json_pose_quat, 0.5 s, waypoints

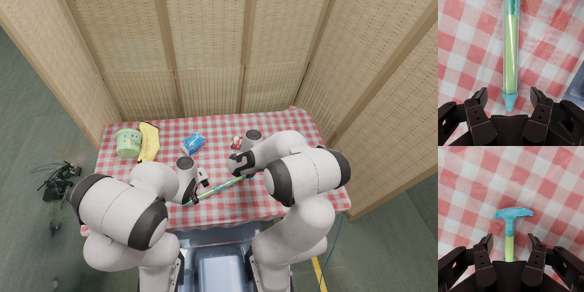R 421 -168 76, 0 0 -100, -90 -45 0, 52. L 291 114 73, 0 0 -100, -89 -45 0, 63. Camera -159 10 1164, 57 -3 -82, -3 -100 2
{"right": {"position": [0.421, -0.168, 0.076], "rotation": [0.000, 0.850, -0.527, -0.001], "gripper": 0.052}, "left": {"position": [0.291, 0.114, 0.073], "rotation": [0.001, -0.850, 0.526, 0.000], "gripper": 0.063}}

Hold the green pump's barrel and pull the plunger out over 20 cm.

{"right": {"position": [0.425, -0.166, 0.063], "rotation": [0.000, 0.850, -0.526, 0.000]}, "left": {"position": [0.290, 0.110, 0.062], "rotation": [0.000, -0.850, 0.526, 0.000]}}
